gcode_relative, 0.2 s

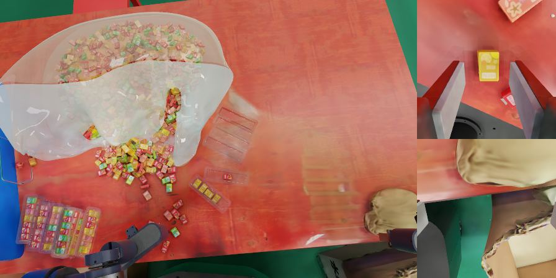R 415 -468 107, 2 0 -100, 2 -100 0, 90. L 350 176 30, 0 0 -100, 63 -78 0, 32. Camera 416 -41 853, 29 8 -95, 6 -100 -7

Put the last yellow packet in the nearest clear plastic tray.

T2 G91 G1 X0.4 Y-0.5 Z-7.1 A0.0 B0.0 C0.0 S32.0
